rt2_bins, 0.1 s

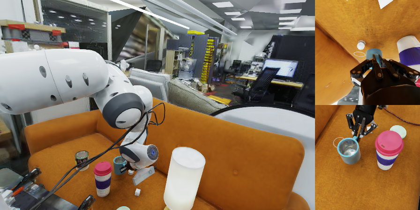R 586 -4 88, 27 60 -76, -92 39 -2, 16. Camera -60 -426 791, 88 34 -34, 38 -92 8

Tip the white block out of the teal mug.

0 129 131 133 116 131 133 255
